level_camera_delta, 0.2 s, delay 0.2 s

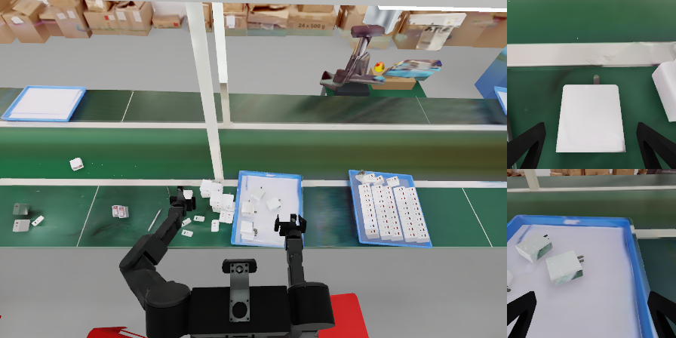R 195 1222 568, -2 33 94, 100 2 2, 99. L -332 1309 713, 2 60 80, 100 -1 -1, 82. Camera 1338, 2 82 57, 100 -2 0

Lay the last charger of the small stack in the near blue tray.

R498499501 L499505510501500501499
